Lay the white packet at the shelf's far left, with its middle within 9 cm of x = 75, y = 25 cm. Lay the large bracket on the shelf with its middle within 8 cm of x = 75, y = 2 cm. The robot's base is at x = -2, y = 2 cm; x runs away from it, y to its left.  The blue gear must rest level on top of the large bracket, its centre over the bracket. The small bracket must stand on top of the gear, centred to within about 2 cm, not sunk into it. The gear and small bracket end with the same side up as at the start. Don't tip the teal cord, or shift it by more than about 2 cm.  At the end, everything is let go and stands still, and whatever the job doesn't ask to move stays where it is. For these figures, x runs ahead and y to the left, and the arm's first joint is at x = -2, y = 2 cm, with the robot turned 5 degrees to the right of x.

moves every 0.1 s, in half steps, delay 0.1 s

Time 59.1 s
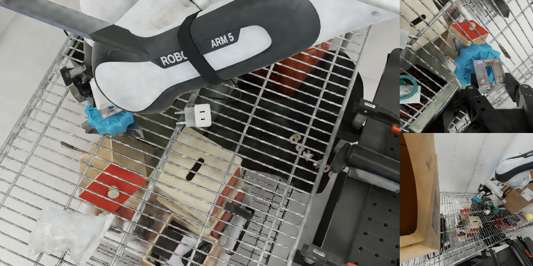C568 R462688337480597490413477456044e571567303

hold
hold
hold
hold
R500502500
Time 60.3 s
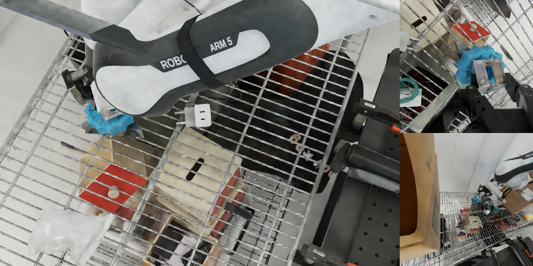C568 R462689337480598490413478457044e571568303

R493504504500500500523
R493504504501500502523
R494504502500500500523
R496504501500500500515
R498502501500500500505
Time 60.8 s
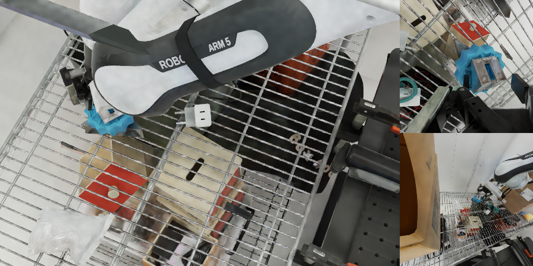C568 R462690337480597490413478457064e570568303

hold
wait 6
R502480499
R502458499
R502422499
R505392496
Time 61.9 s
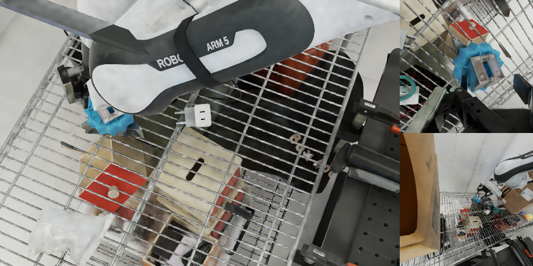C568 R461688338480597490413478457066e571568302

R528376490
R552372481
R563406476
R568442475
R561470476
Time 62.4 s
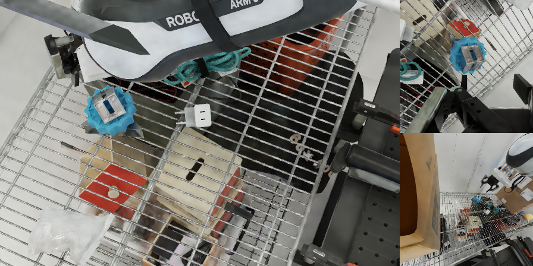C568 R462669337479597490413477456066e576558300

R553488480
R546490483
R540488485
R535486486
R530484489
